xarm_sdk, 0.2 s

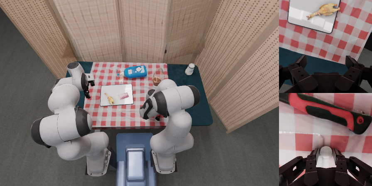R 336 -162 19, 0 0 -100, -100 -2 0, 34. L 421 332 222, 0 0 -100, -96 -30 0, 85. Camera -198 -43 1251, 51 -2 -86, -3 -100 1
right.set_servo_cartesian([335.6, -161.5, 18.5, -179.9, -0.1, -88.9])
right.set_gripper_position(336)
left.set_servo_cartesian([421.1, 331.9, 222.0, 179.9, 0.1, -72.8])
left.set_gripper_position(850)

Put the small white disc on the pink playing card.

right.set_servo_cartesian([334.9, -161.8, 20.4, -180.0, -0.1, -88.8])
right.set_gripper_position(0)
left.set_servo_cartesian([421.1, 332.0, 222.0, 179.9, 0.1, -72.8])
